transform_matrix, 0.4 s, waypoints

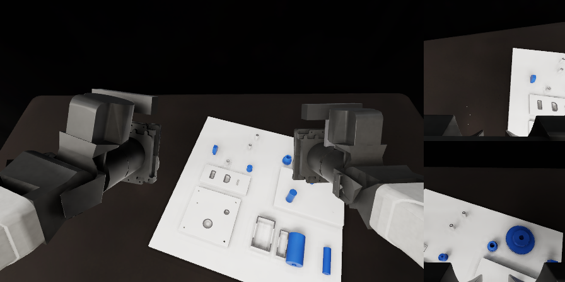R 457 -233 81, 73 3 -68, 3 -100 -1, 35. L 434 92 132, 73 -15 -67, -20 -98 0, 29. Camera 175 -36 559, 59 0 -80, 0 -100 -1
right matrix: 0.680 0.030 0.733 0.457 0.016 -1.000 0.027 -0.233 0.733 -0.007 -0.680 0.081; gripper: 0.035
left matrix: 0.658 -0.195 0.727 0.434 -0.127 -0.981 -0.148 0.092 0.742 0.005 -0.670 0.132; gripper: 0.029

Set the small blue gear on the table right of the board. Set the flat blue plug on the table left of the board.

right matrix: 0.672 0.041 0.739 0.475 0.026 -0.999 0.031 -0.228 0.740 -0.001 -0.672 0.066
left matrix: 0.643 -0.236 0.728 0.467 -0.155 -0.972 -0.178 0.041 0.750 0.002 -0.662 0.098; gripper: 0.030
